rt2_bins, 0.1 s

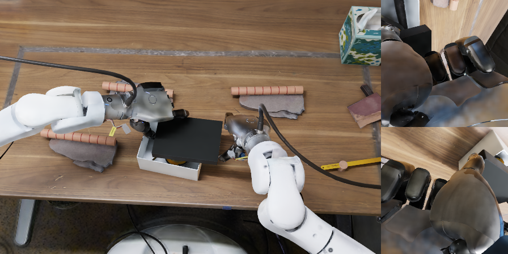R 446 -121 116, -1 20 -98, -99 15 4, 74, tips -29 -126 242, -27 -212 243, -3 -143 149, 20 -139 146, 38 -145 136. L 494 36 119, 19 -13 -97, 55 -81 22, 74, tips -29 121 243, -30 208 243, -4 148 149, 15 150 144, 34 154 132. Camera -6 -53 1114, 44 2 -90, 5 -100 0

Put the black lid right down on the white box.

0 127 136 127 127 129 124 49 128 128 128 128 128 128 128 128 128 128 128 128 128 128 128 129 136 127 128 129 124 48 128 128 128 128 128 128 128 128 128 128 128 128 128 128 128
